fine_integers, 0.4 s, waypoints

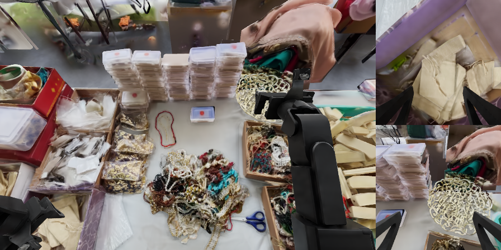R 549 -231 252, 91 1 -42, 1 -100 0, 99. L 199 423 102, -14 -20 -97, -81 58 -1, 69. Base. Camera 213 25 648, 50 1 -87, 0 -100 -1
54903,-23081,25209,-26415,-127,-16982,9934,19917,42254,10238,13310,-26002,1708,6902,0,0,0

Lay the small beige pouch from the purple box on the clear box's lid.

54902,-23081,25206,-26423,-125,-16971,9934,18158,42304,6054,13745,-25607,1681,7046,0,0,6
